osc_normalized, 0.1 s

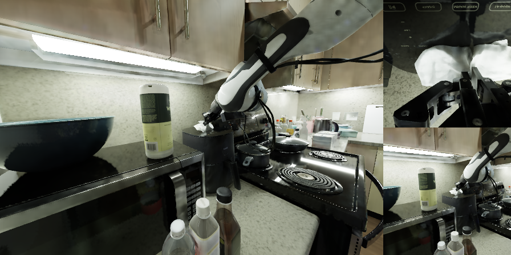R 755 -45 338, 76 -4 -65, 3 100 -3, 10. Camera 258 408 420, 81 -57 -15, -58 -81 -5

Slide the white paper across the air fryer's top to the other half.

[-0.001, -0.048, 0.000, -0.016, 0.000, -0.007, 1.00]
